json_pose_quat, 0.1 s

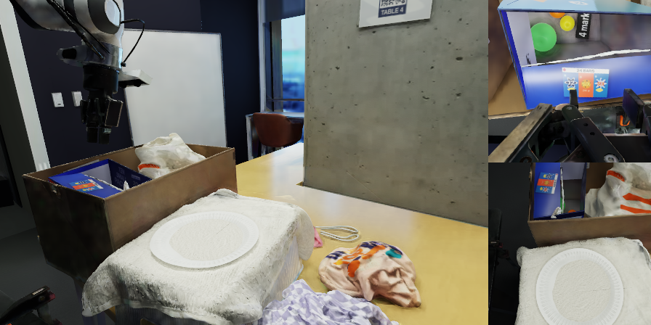R 572 264 355, -24 -1 -97, -7 -100 3, 50. Camera 173 -404 481, 81 52 -27, 53 -85 -4
{"arm": {"position": [0.572, 0.264, 0.355], "rotation": [0.009, 0.992, -0.038, -0.123], "gripper": 0.050}}

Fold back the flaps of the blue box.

{"arm": {"position": [0.601, 0.282, 0.356], "rotation": [-0.003, 0.991, 0.004, -0.130]}}
